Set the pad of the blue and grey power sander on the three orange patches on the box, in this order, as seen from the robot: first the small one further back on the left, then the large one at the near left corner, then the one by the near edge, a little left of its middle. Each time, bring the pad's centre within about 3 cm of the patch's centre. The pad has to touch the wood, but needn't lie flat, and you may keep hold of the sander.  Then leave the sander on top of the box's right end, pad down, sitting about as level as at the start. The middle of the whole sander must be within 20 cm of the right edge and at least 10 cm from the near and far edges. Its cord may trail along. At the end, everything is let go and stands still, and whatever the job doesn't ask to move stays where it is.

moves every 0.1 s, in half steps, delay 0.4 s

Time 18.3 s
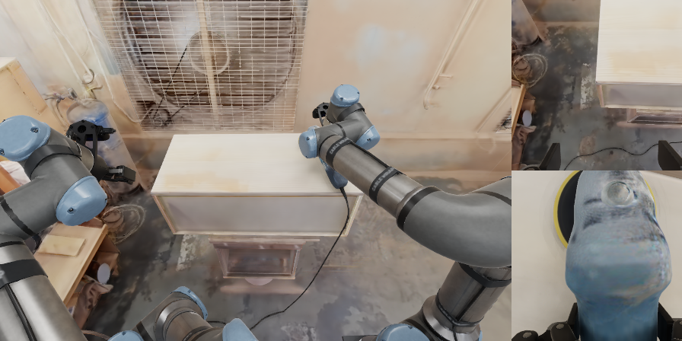C546 R564679445502595530597491523064 L402639372498588548600501502087

R499474492500500500524
R500444480500500500522
R498414472
R497394464
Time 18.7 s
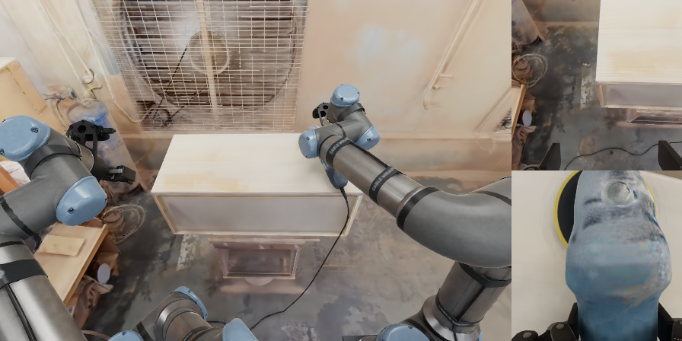C546 R564679445502595530597491523066 L402639372498588548600501502087

R497382462
R499390464
R498404468
R500432476
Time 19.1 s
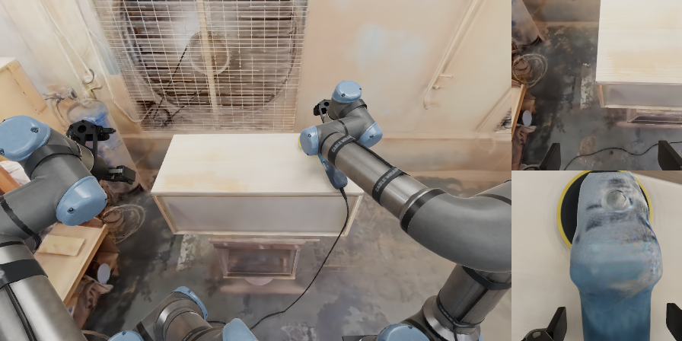C546 R564672443502595530597491523087 L402639372498588548600501502087

R499456484
R499476490
R498486494
R500494496
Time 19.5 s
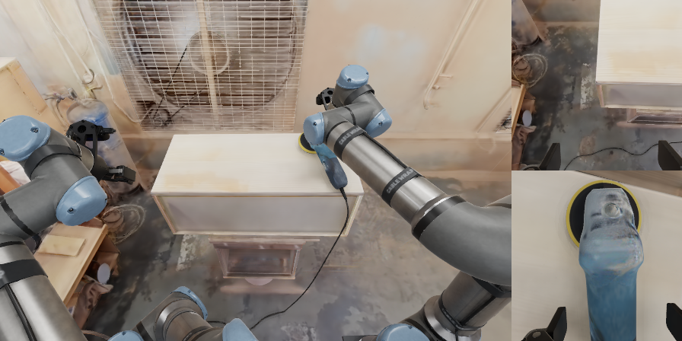C546 R564660439502595530597491523087 L402639372498588548600501502087

R500496498
hold
hold
hold
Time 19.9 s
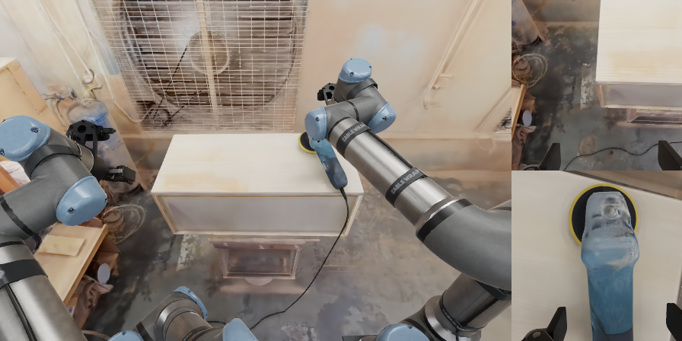C546 R564657438502595530597491523087 L402639372498588548600501502087

hold
hold
hold
hold
